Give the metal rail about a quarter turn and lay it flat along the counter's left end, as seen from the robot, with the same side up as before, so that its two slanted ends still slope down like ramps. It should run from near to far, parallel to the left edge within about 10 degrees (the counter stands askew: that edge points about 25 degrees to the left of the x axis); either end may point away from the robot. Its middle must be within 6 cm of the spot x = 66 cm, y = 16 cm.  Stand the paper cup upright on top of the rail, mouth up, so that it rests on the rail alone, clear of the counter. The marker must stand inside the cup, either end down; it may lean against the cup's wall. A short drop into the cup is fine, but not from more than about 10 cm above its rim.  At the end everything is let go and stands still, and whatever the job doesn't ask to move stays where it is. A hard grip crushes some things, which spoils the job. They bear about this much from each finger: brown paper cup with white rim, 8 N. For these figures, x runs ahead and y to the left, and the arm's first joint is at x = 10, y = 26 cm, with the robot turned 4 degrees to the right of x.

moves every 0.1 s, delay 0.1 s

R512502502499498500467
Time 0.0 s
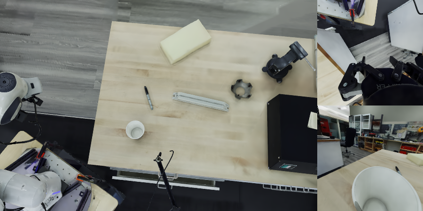C575 R352790339474596514414471542088e349693216

R524503504497496500467
R538505507495494499470
R548506510494492499480
R552506512492491500490
R552506512491490500500
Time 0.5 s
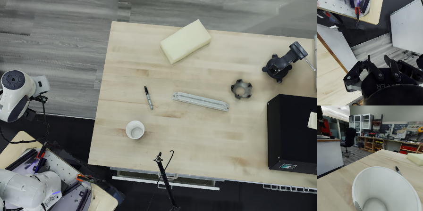C575 R361792340475596512412473539056e351691221

R552505513491490500500
R552505513491490500500
R539503510493492500500
R540503510493492500500
R542503509493491500500
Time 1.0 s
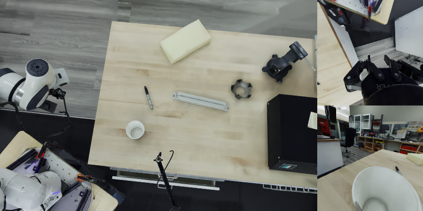C575 R378794343476597502409476533055e356689235

R548503509492490500500
R539502508493492500500
R541503509493492500500
R543503509493491499500
R549503510492490499500
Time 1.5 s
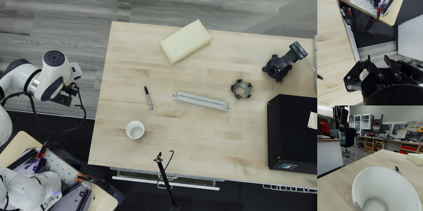C575 R392796346477597494406480527055e362688246

R540502508493492500500
R542503509493492500500
R544503509493491499500
R550503509493490499500
R540501508494492499500
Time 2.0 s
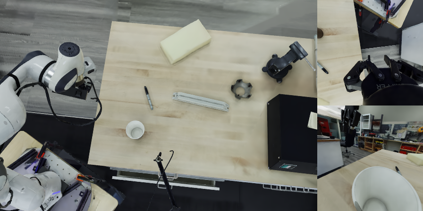C575 R406798348480597487403483519055e368690257

R542502508494492499500
R544503508493491499500
R550503509492490499500
R541502508493492499500
R543505509494492499500
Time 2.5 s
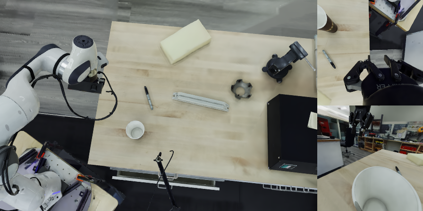C575 R421800351484597479402486511055e374694267

R545506509493492499500
R550507509493491498500
R541505508494492499500
R542507508494492499500
R544508508493491498500
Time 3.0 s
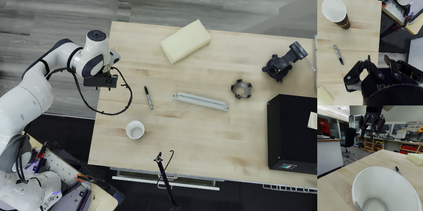C575 R435804353489596473401489503055e380699276

R549509509493490498500
R539507508494492499500
R541510508494492498500
R543512508493492498500
R548513509493490497500
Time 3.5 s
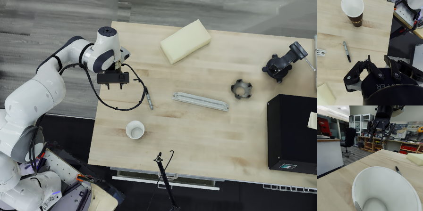C575 R448808356495594467400493494055e386706284

R539510508494492498500
R540513508494492498500
R542514508494492498500
R547516509494491497500
R539513507494493498500
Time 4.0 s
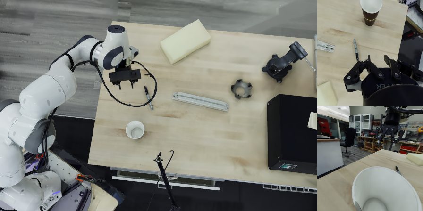C575 R461814358502593462401496485055e391714292

R538515507494492498500
R537515507495492498500
R536514507495492498500
R533512507495493498500
R529509506496495498500
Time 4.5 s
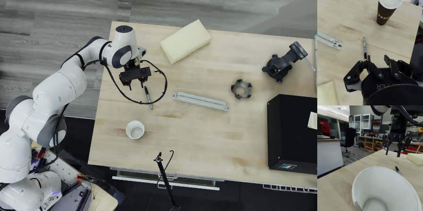C575 R473822360508591459403498477055e396724297

R525506505496495498500
R521504504497496499500
R519502503497496499500
R517501502497497499500
R516501501497497499500
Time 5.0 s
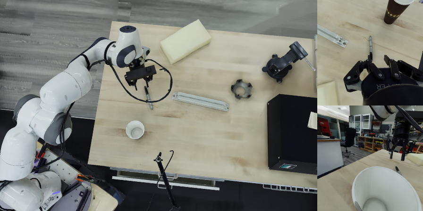C575 R479826362512590457404500472055e399730301

R516501501497497499500
R516502501497497499500
R514501500497498500500
R511499499498498500500
R509497499
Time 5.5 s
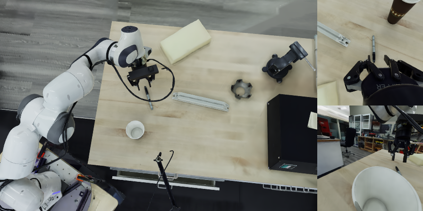C575 R482827362514589456404500470055e400733302

R508496499
R507495499
R507495499
R506497499
R504498500
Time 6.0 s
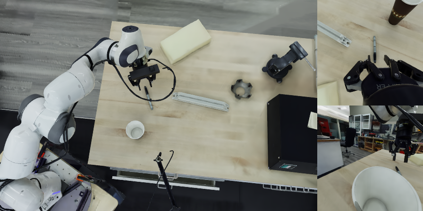C575 R483827362514589456405500469055e401734302

R502500500
hold
hold
hold
hold
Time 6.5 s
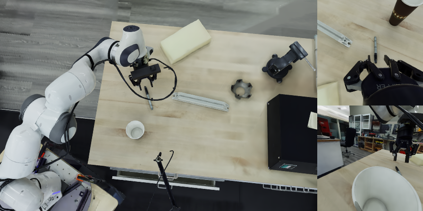C575 R484827362514588455405500469055e401736302

hold
R499511499
R499523499
R498534499
R499540500500501499500
R499534502
R500525502
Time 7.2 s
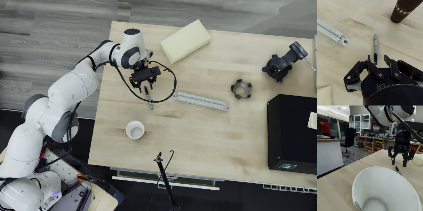C575 R483835361513588454405498468055e402739303

R501514503502502498500
R501507504503502498500
R502503505503502498460
R502503504503502498460
R501503504503502498460
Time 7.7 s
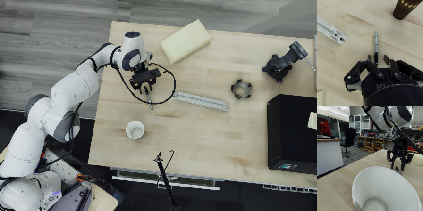C575 R483839361513587453405497468048e402741304

R500504503502502498460
R499505503502502498468
R499505502502502499477
R498505502502502499487
R498505502502502499488
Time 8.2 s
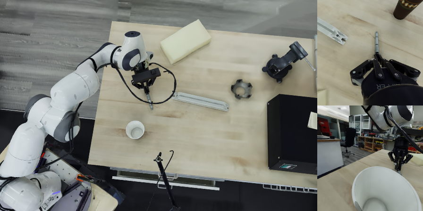C575 R484839362514587454405499469013e402741304

R498505502502501500488
R497505501
R497505501
R497505501
R497505501
